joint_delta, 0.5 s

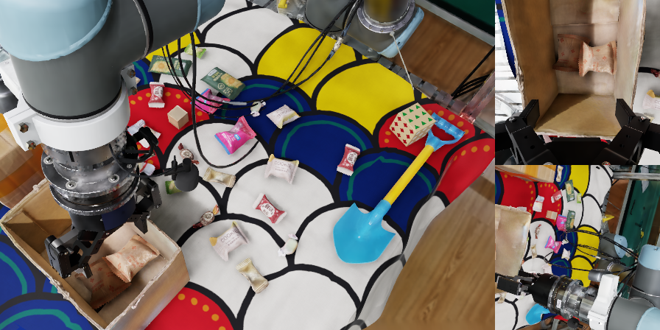R joints -2 -63 61 -98 -89 94, 738 90 182, 17 2 -99, -98 7 -17, 88. Camera 784 327 744, -41 -28 -87, -62 79 4

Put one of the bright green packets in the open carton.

R490469496534504405467
